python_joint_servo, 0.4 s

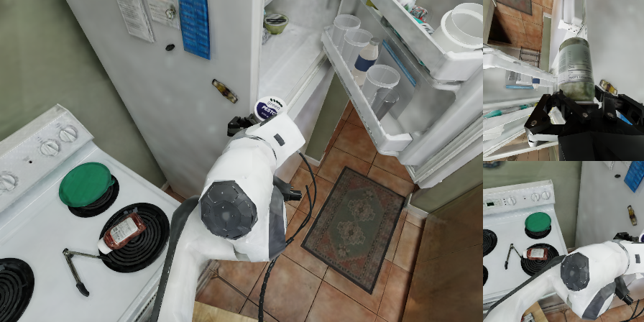R joints 0 -41 7 -144 -10 165 16, 528 78 447, 88 0 -47, -1 100 -2, 72. Camera 130 35 878, 53 14 -84, 26 -97 0
arm.servo_j([0.005, -0.712, 0.125, -2.512, -0.178, 2.884, 0.271])
arm.gripper.move(0.072)

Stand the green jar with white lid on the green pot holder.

arm.servo_j([0.168, -0.733, 0.094, -2.571, -0.136, 2.856, 0.196])
arm.gripper.move(0.032)
